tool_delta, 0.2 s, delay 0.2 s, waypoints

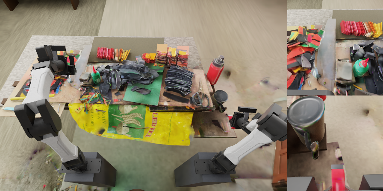R 587 969 400, 4 67 74, 100 3 -7, 22. L -419 697 590, 2 65 76, 100 0 -2, 74. Camera 879, 1 85 53, 100 -1 0

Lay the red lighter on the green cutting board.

R504502499499501500478 L500500499501498500501
